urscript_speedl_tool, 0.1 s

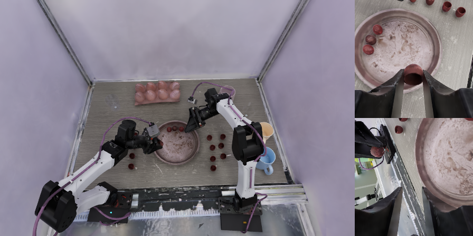R 55 849 430, -86 48 -20, 36 83 42, 32. L -82 841 349, 85 44 29, 35 -6 -94, 29. Camera 1002, 0 86 50, 100 0 0

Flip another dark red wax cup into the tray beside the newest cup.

speedl(in_tool([-0.051, -0.073, -0.011, 0.46, 0.34, 0.46]), a=5) # right
rq_move(163) # right
speedl(in_tool([0.082, 0.011, 0.059, -0.06, 0.66, 0.04]), a=5) # left
rq_move(188) # left
